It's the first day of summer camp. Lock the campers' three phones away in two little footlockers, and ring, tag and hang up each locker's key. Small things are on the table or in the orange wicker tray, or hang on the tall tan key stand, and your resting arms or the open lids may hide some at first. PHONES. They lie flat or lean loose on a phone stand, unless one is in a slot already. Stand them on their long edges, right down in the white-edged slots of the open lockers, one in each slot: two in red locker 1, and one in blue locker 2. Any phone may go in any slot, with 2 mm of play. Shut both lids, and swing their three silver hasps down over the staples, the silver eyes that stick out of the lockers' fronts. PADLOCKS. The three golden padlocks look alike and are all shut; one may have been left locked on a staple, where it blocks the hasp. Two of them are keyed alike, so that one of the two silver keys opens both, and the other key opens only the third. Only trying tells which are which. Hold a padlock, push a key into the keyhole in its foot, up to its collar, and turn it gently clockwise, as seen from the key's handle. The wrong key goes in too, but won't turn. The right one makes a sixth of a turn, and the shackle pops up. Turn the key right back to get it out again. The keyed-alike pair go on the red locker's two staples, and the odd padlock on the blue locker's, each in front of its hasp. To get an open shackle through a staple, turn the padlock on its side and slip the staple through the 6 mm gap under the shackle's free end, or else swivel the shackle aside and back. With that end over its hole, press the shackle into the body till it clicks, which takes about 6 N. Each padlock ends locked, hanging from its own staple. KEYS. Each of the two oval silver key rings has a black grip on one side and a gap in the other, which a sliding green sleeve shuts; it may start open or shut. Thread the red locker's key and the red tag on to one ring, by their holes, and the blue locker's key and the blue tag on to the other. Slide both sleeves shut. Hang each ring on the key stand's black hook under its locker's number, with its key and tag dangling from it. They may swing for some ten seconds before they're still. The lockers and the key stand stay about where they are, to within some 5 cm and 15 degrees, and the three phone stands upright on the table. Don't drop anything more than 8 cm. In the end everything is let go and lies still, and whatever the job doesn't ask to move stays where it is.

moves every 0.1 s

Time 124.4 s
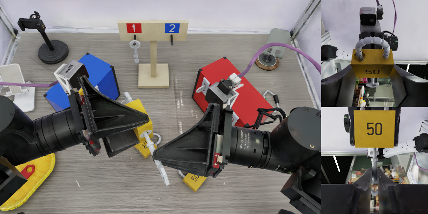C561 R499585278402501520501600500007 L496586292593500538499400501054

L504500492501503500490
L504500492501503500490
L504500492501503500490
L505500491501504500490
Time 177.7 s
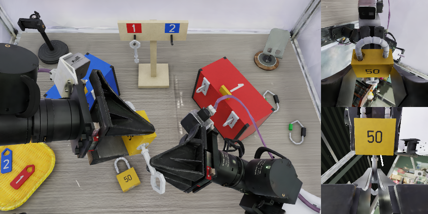C561 R497586276411459521455587481007 L494587286583548528544413520054

L503501493500503500490
L503501494
L502501495
L502501496
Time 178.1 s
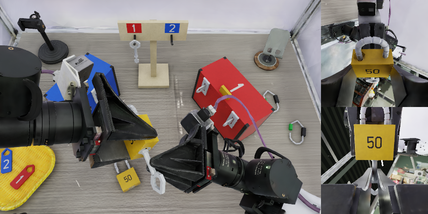C561 R497586276411459521455587481007 L495587285583549527545413520054

L501501497
L501501497
L501501497
L501501497
L501501497
L501500498
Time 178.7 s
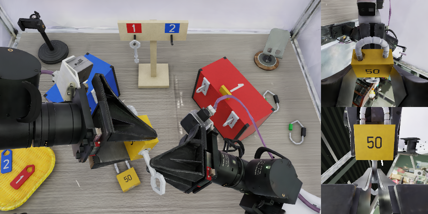C561 R497586275411459520455587481007 L495587285583548528545413519054

L502500498
L502500499
hold
hold
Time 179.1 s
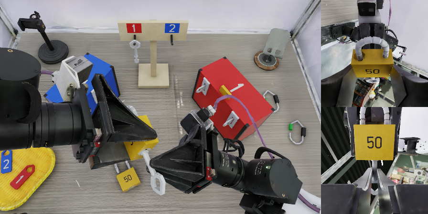C561 R497586275411459520455587481007 L495587285583549528545413519054

hold
L501500499500502498490
L501500499501502496490
L502500499503502492490
L502499499503502490490
L502498499504502488490
